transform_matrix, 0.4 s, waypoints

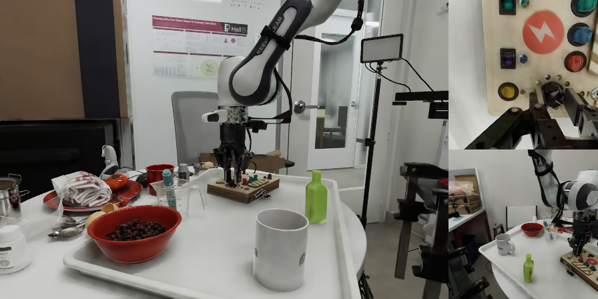R 623 -185 55, 0 0 -100, -97 24 0, 24. Camera 337 519 276, 40 -90 -17, -91 -41 0
matrix: -0.238 -0.971 -0.004 0.623 -0.971 0.238 0.001 -0.185 0.000 0.004 -1.000 0.055; gripper: 0.024

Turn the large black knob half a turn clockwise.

matrix: -0.297 -0.955 -0.004 0.625 -0.955 0.297 -0.001 -0.185 0.002 0.004 -1.000 0.044; gripper: 0.000
